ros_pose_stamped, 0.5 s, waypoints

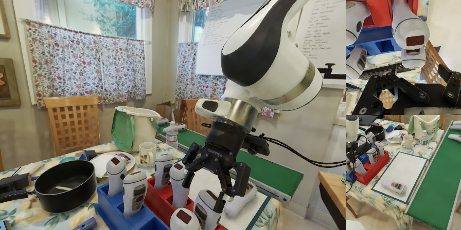R 515 230 211, 21 50 -84, -87 49 7, 84. Camera 456 521 471, 39 -88 -27, -91 -41 4
pose: {position: {x: 0.5150, y: 0.2300, z: 0.2107}, orientation: {x: -0.475, y: 0.833, z: 0.173, w: 0.226}}
gripper: {position: 0.0840}

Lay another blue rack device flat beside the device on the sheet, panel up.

pose: {position: {x: 0.5240, y: 0.2475, z: 0.1768}, orientation: {x: -0.473, y: 0.831, z: 0.180, w: 0.232}}
gripper: {position: 0.0839}
